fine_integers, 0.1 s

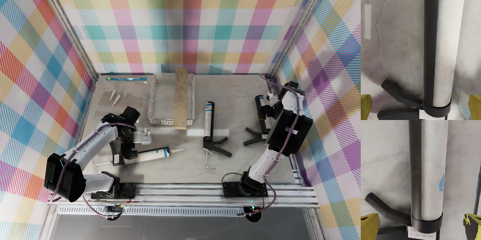R 336 -468 102, 16 0 -99, -3 -100 -1, 78. L 189 216 112, 6 -5 -100, -98 -17 -5, 90. Camera -189 -9 980, 51 0 -86, -1 -100 -1
33625,-46763,10216,-31267,507,-2546,7779,18890,21638,11239,-23941,20270,-1141,8997

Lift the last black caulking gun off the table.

33603,-46752,10191,-31267,507,-2546,7818,16438,22825,11209,-24079,20203,70,8970
